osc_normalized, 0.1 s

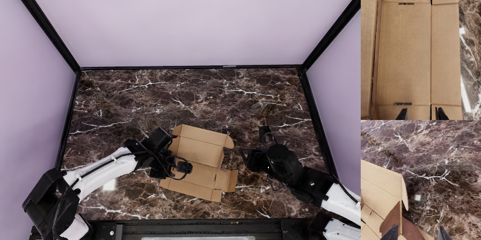R 263 -174 156, 63 41 -66, 13 -89 -44, 42. L 213 90 72, -12 -48 -87, -97 22 2, 26. Camera 40 58 908, 42 0 -91, -1 -100 -1

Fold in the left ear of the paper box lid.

[0.003, 0.000, 0.001, 0.000, 0.000, 0.000, 0.08, 0.000, 0.000, 0.000, 0.000, 0.000, 0.000, 0.44]
